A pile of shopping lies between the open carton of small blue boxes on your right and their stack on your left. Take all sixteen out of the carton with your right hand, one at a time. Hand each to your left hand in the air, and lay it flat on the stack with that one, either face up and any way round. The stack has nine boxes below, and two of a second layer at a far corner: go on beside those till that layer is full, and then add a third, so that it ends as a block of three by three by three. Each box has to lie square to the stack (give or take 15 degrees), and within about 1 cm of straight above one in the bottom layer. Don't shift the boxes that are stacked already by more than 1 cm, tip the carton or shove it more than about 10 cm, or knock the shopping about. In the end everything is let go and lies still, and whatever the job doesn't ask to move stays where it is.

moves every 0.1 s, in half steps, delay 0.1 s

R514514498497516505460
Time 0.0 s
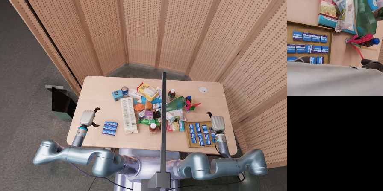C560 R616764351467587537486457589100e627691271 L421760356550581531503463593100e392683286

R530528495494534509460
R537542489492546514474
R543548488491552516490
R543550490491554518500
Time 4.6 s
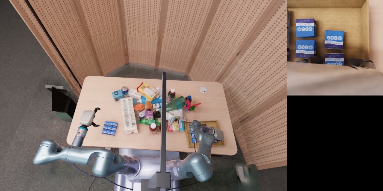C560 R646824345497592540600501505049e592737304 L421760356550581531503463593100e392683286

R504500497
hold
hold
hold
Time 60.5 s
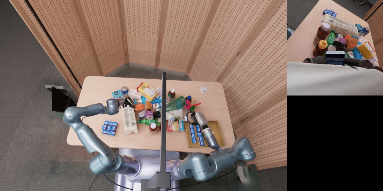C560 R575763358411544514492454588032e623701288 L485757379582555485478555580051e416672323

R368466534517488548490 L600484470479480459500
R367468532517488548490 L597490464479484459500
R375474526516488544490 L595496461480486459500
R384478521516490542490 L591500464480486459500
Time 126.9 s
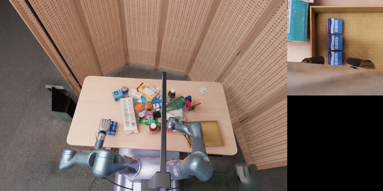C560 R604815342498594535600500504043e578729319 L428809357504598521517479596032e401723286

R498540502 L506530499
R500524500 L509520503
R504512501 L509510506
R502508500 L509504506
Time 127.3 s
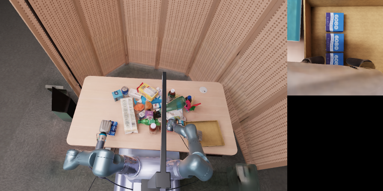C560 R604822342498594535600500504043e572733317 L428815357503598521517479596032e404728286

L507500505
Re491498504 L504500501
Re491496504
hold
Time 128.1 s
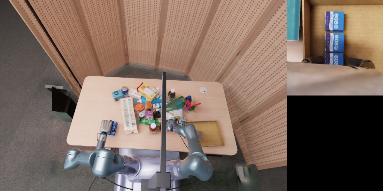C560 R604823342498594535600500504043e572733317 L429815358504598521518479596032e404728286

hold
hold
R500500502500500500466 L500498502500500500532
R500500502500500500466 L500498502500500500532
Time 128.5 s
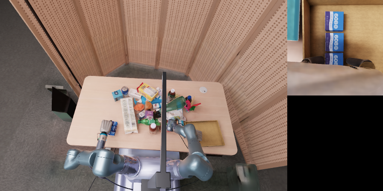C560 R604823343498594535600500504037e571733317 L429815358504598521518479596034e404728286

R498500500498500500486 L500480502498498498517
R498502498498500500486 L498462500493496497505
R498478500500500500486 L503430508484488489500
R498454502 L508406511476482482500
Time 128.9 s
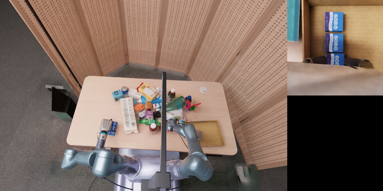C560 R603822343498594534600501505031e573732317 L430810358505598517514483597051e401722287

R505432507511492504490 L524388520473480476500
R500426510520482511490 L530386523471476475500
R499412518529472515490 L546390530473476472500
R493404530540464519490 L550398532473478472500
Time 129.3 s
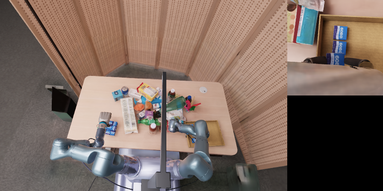C560 R601809345488589545599506515031e588722319 L435789361521598499497502600051e396701296

R486402537543460523490 L561406534475478472500
R481406542543460523490e576420468 L569410534477476472500
R470410548545460523490e561430465 L581418530476478470500
R462416549543458523490 L584422530476478468500
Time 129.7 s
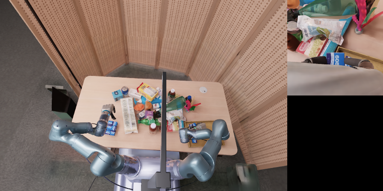C560 R597789353458566563588513545031e606706313 L448771367543589485482524595051e402678309

R452420551545458523490 L590430527478476465500
R446422550545460523490 L594438524480476465500
R432430542545458523490 L596448515480476465500
R428432539545458523490 L597454511480476465500
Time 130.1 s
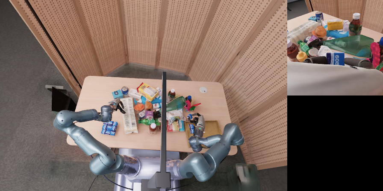C560 R585772364430534563569508572031e616698304 L467758371566572481475546585051e412665315

R420440530545458523490 L598462505477478463500
R415444525546458520490 L598468501477480463500
R405456513544456521490 L597476497479480461500
R399460506544456521490 L596480493479478461500
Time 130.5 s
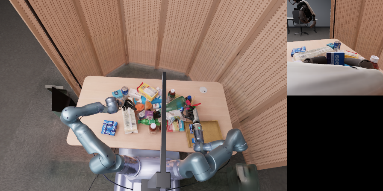C560 R568758370411500545545490589031e618703298 L487751372585549483477565573051e417665320

R396468496544458521490e477580498 L596486489479480461500
R393472491547458522490e463588507 L596488489479484461500
R392478487547458522490 L591494488479486461500
R390480487546460520490 L588498491481484463500
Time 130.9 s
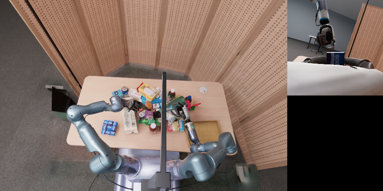C560 R548752370404473512521466592031e613718299 L507748370597521491488580559051e419672325

R405484488535470514490 L574502491488490480500
R417488492524480508490 L561504491497500494500
R445492500511492504490 L546502496
R462496501 L528504497
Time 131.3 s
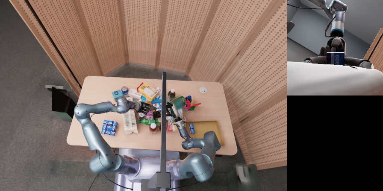C560 R530749368408464487508449585031e600731304 L521747368600507495496585553051e424678330

R484498503 L512504500
R494500501 L502502502
L498502502
hold
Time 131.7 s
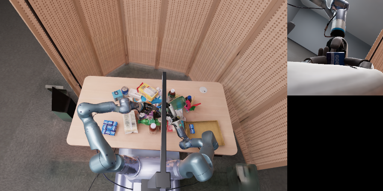C560 R526748368408463486508448585031e598732305 L524748368600508495496585553051e427678332

hold
L498502502500498500460
L498500502500498500460
L500500500500500500483
L500500500500500500485
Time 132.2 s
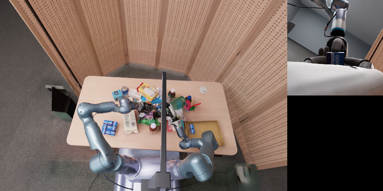C560 R526748368408463486508448585031e598732305 L524748368600508496496585553033e427678332

L500500500500500500485
L500500500500500500485
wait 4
R500498500502500500524
R500498500502500500524
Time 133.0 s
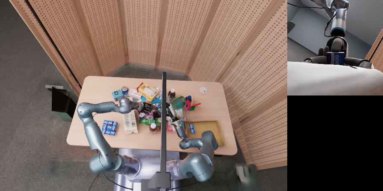C560 R526748368408464486508448585032e597732305 L524748368600508496496585553033e427678332

R500500500500500500512
R498504500498498500505
hold
hold
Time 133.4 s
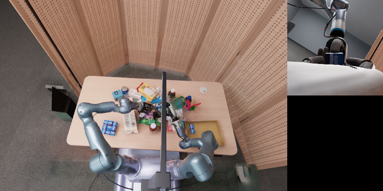C560 R526748368408463486508448585042e597732305 L524748368600508496496585553033e427678332

hold
R520504497499502496500 L478500502503502504490
R542504495499502492500 L456498504505502507490
R577508490495508474500 L423498514516506522490
R596512483492510457500 L404500517525514536490
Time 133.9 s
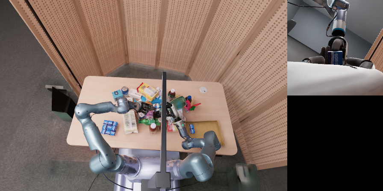C560 R530749368407466487507448585042e600730304 L520748368599510494495584555033e424677330

R606518477489512451500 L392504523530516541490
R603522472489514449500 L390506523530516541490
R600526466487514449500 L386512520530516541490
R599526464487512451500 L385516518530516541490
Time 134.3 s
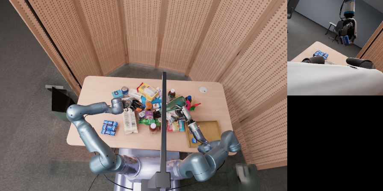C560 R552753362400504497495454588042e617708298 L497749372589542486481565574033e419668324

R595532461489512451500 L382524513528518542490
R592536457489514451500 L380526511528520542490
R587542454487514451500 L377534504528520542490
R585544454487514451500 L378538497530520541490
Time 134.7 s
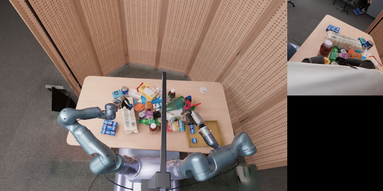C560 R571760353409541504488464592042e623692291 L473754375570570487476541588033e413666317

R581550455487514451500 L378548487527520540490
R577556456489514451500 L377556481527520540490
R571564455490514453500 L381568470525522538490
R565568456488514455500 L385574461525522538490
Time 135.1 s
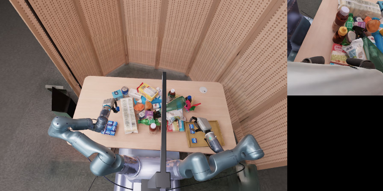C560 R587771344432573507484476596042e624687286 L448764373544589495484514598033e403674308

R556576460488514455500 L396586453525522536490
R550582463490514453500 L402596452524520532490
R539590467490516455500 L418608452522520531490
R530594474490516457500 L430616451521522529490
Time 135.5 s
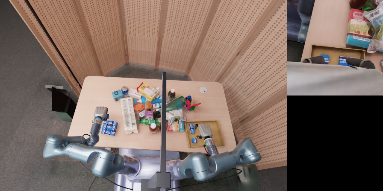C560 R599788336465593505486489598042e624696284 L427781365520598508500492600033e394693293

R519592482491516459500 L459610463518520523490
R512588488491514461500 L473600472516516522490
R503566493493510475500 L492570487512512512490
R500544498498508486500e476556492 L497550492506506509490
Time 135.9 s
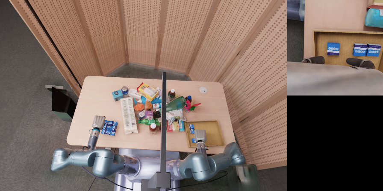C560 R603805333494600501491498600042e620716284 L419800360507598518514481597033e395712284

R504520501501504492500e488528490 L500522500
R502506498 L502506500
hold
hold
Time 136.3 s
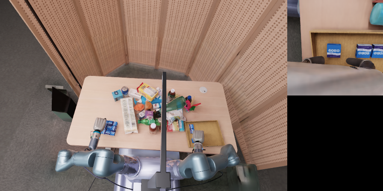C560 R603811333500600500494500600042e617724283 L419806358503598520517480596033e398719283

hold
R502518500 L498510502
R502534500 L498522502
R498548498 L500534500
R498554498 L502538502
R496540501 L504530501
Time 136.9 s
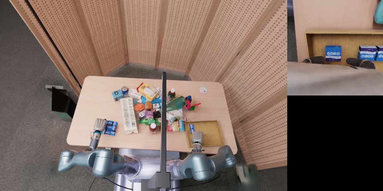C560 R604818333500600500494500600043e614728283 L418811359503598520517480596033e400722283

R496524503 L507520503
R501514504 L507510505
R499510504 L509504506
R499504504 L507500505
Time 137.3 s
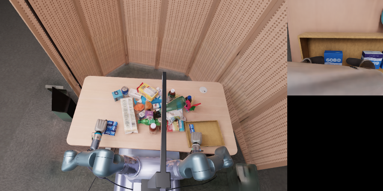C560 R604823333500600500494500600043e612732282 L419815359503598520517480596033e402726284

hold
hold
hold
R500500502500502502466 L500498502500500498531
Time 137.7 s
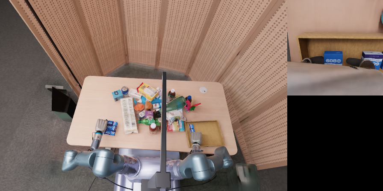C560 R604823333500600500494500600043e612732282 L419815359503598520517480596032e402726284

R500500500500502502466 L500498500500500498531
R500500500500500500485 L500478502500498498517
R500500500500500500485 L502458502497498496505
R500478500500500500485 L505422505490490488500
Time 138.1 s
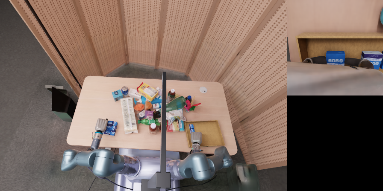C560 R604823334500600500495500600032e612731283 L421812360504598520517480597051e400722285

R498458500 L510398508484482478500
R499424508507496519490 L530382519481480473500
R494400511513490538490 L543382525479480471500
R493388516515486540490 L567386533480480467500
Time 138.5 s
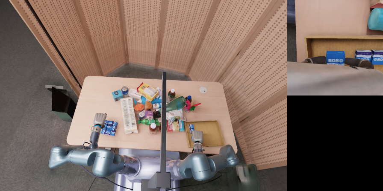C560 R602812334488599503493496600032e617722283 L425792362518598509502490600051e394704288

R477390518516486542490 L575394533478480467500
R464394527516486542490 L591406533477480463500
R457398532516486542490 L597412532477480463500
R446408538518484544490 L608426526477482463500
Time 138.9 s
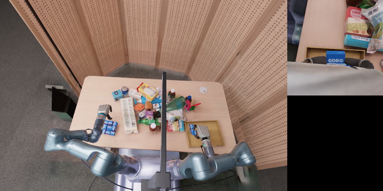C560 R596789339455588512489481598032e625702282 L442772368542591498486509599051e397683301

R438414541518486544490 L614434524477482461500
R427424547518486544490 L617446516477482459500
R422430550518486544490 L612450515477480459500
R413440550518486544490 L613462506475482460500
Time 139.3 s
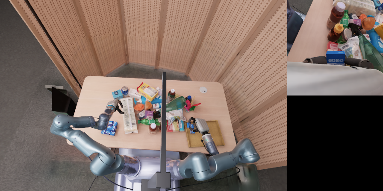C560 R582772348426566516489465593032e625697285 L465760372567574490478532592051e407670313

R407446549518486546490 L613466504477482459500
R401456548516486546490 L611476499474482458500
R399462546516488546490 L611482495474482458500
R396466541517488548490 L608488491472482458500
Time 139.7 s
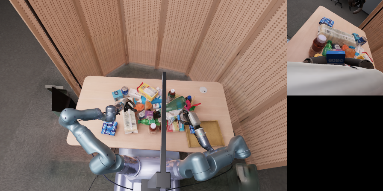C560 R562761358408535514495451587032e621707291 L488754372587549489479555581051e414669320

R393470537519488547490 L605492487472486458500
R394476531518488544490 L602496490472484458500
R397480524516488542490 L600500488472484458500
R413484515511492528490 L585504489483492475500
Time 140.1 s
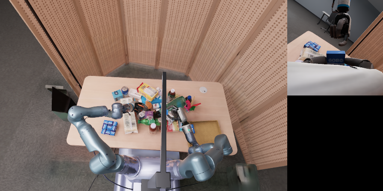C560 R540756366400501508506441581032e610724298 L509753370598519494490574566051e419677327

R428488509507496517490 L572506491494498491500
R452492506504498509490 L550502497
R468496504 L534502498
R487498504 L514502501
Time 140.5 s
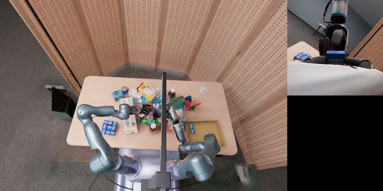C560 R527754368401490504510439578032e600733301 L522753368599510495495578562051e425683332

R496498501 L504502501
hold
hold
hold
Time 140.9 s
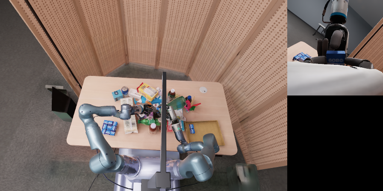C560 R526754368401489504510439578032e599734302 L524753368599511495495578562051e426684333

hold
hold
L498500502500498500460
L498500502500498500460
L500500500500500500484
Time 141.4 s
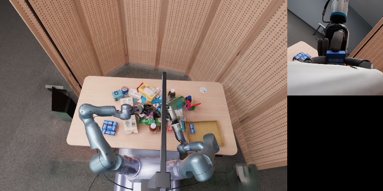C560 R526754368401490504510439578032e599734302 L524753368599510496495578562033e426684333

L498500500500500500485
L498500500500500500485
L498500500500500500485
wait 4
R500500500500500500524
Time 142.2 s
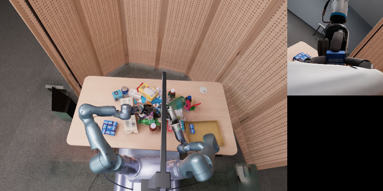C560 R526754368401489504510439578032e599734302 L524753368599510495495578562032e426684333

R500500500500500500524
R500500502500500498512
R498504500498500498505 L504498499
R498502500 L504498499
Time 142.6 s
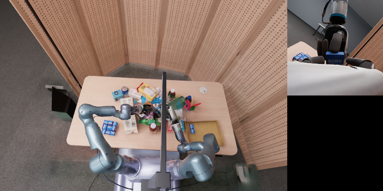C560 R526753368401489504510439578043e599734302 L523754368599511496494578562032e426684332

R498502500 L504498499
hold
R518504501 L482498501502502502490
R536504500498502498500 L462496505505506505490
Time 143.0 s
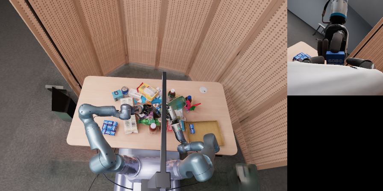C560 R527754368401489504510439579043e600733301 L523753368599511495495578563032e425683332

R568510496485514495500 L431498512517514515490
R590512494470522493500 L418498517529520525490
R609520495462530491500 L408502522534522529490
R617522494459534489500 L408502522535522528490
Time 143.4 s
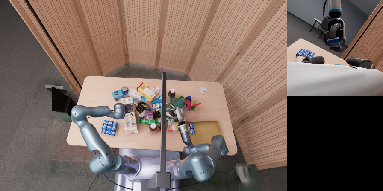C560 R541756367402495517517450585043e609726297 L510753370596525485494566575032e419678327

R614526490459536489500 L404508521536520530490
R610530491461538487500 L404512517536522530490
R602534492463540488500 L398518510534520531490
R598536493466540490500 L395524504534518533490
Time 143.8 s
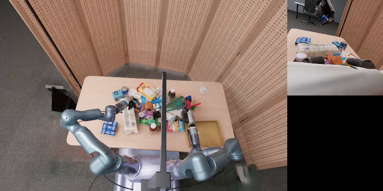C560 R564761366410513541537472589043e619715289 L491754375585550480496543590032e411675319

R592542492468542489500 L395532490535516534490
R588546493467542488500 L393536482537516534490
R578552492468544491500 L397546468535514534490
R570556494470544491500 L399554459533512535490
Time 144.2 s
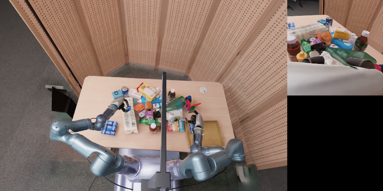C560 R584771364428533561561488578043e620714289 L469761373566574487501517599032e400681306

R557564492470544491500 L407564443531510535490
R552566495470544491500 L411570435531508535490
R540572495470544493500 L424580424529506536490
R534574496472546491500 L428590423527504538490
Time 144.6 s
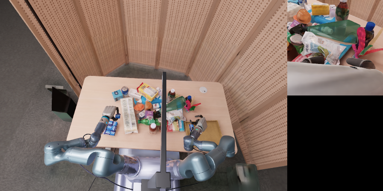C560 R597784363453553571583498556043e612722296 L450774362543590502508493599032e393697284

R520576497472546493500 L444600427521502537490
R512576498473546495500 L456606433519502537490
R506574499475542494500 L474596454514502532490
R500572500475540496500 L486588468511500528490
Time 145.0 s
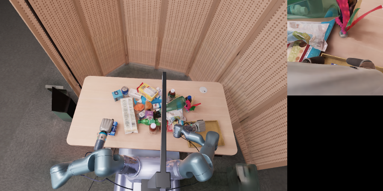C560 R603800362482569570597500525043e596732306 L438794349516597516515482597032e397715265

R492554501484528499500 L498560486507500519490
R488536502492514501500 L503544491504500509490
R494518501 L502518502
R494506503 L504506501
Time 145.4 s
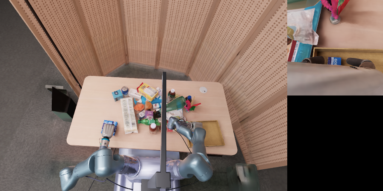C560 R603810362495576564600500507043e581736312 L436806345504598520518480596032e403726263

R496500503 L503498504
hold
hold
hold
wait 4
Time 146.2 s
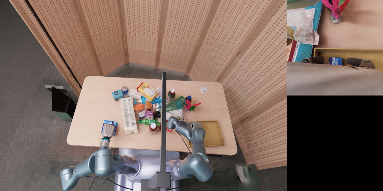C560 R603811362495577564600501507043e580736312 L437806346504598521518479596032e404727263

R500516500 L500510500
R500534500 L500522500
R496548499 L502534500
R496554501 L502540500
R498540500 L502530502
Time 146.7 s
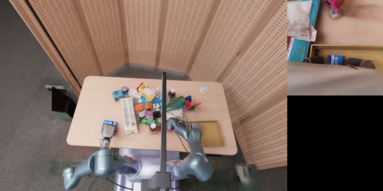C560 R603818362495577564600500507043e576738311 L437811346504598521517479596032e405730264

R498524502 L502518502
R502512502e485494509 L503508504
R500508500e490492510 L501504506
R502504500 L501502504
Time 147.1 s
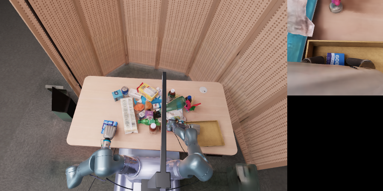C560 R603823362495577564600501507043e571739312 L437815346504598521518479596032e407732266

hold
hold
hold
hold
R500500500500500500465 L500500500500500500532
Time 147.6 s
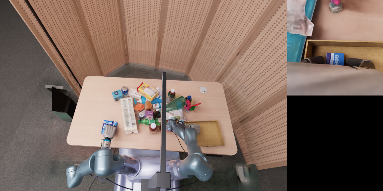C560 R603823362495577564600501507043e571738312 L437815347504598521518479596032e407732266

R500500500500500500465 L500498500500500500532
R500500500500500500485 L500476502496498499517
R500500500500500500485 L501454504491498497505
R500478500500500500485 L505422515481494487500
